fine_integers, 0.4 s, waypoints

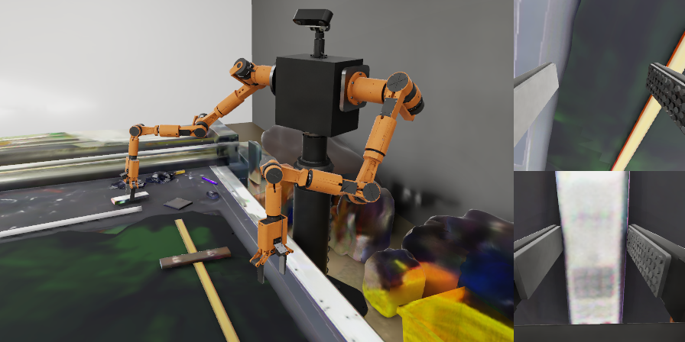R 402 -799 27, 18 -2 -98, -19 -98 -1, 54. L 552 288 143, 1 0 -100, 99 -15 1, 72. Base. Camera 1399 1071 899, -66 -66 -34, -71 71 0
40207,-79853,2744,31086,-3037,2799,5421,55175,28798,14287,23773,20451,56,7195,0,0,0

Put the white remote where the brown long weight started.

40407,-80489,2012,31084,-2458,2652,3914,55176,28791,14288,23766,20446,52,7260,-7,4,-6
